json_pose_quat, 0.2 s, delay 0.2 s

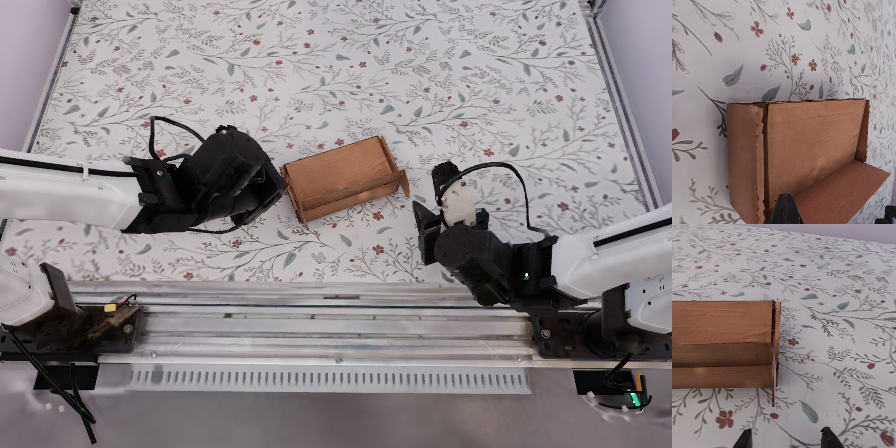R 190 -140 83, 87 32 -39, 36 -93 2, 37. L 221 91 88, 56 -49 -67, 26 -66 70, 0. Camera -179 13 750, 45 -1 -90, 1 -100 2
{"right": {"position": [0.190, -0.140, 0.083], "rotation": [0.091, -0.817, -0.157, -0.547], "gripper": 0.037}, "left": {"position": [0.221, 0.091, 0.088], "rotation": [0.338, 0.883, 0.232, 0.227], "gripper": 0.000}}

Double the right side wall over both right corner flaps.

{"right": {"position": [0.189, -0.137, 0.085], "rotation": [0.099, -0.817, -0.156, -0.546], "gripper": 0.038}, "left": {"position": [0.221, 0.091, 0.089]}}
